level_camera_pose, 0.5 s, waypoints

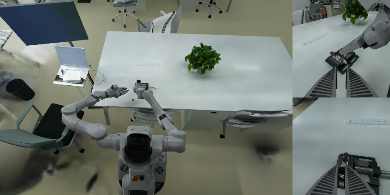R -87 1339 875, -15 71 69, 99 8 13, 15. L -192 1310 807, 68 52 52, 60 2 -80, 23. Camera 1448, 0 88 48, 100 -1 0
R478835469485571569599508513015 L452827452568552552560502420023

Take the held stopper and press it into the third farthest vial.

R478837475491571570599501511009 L448826454562551560569501428025
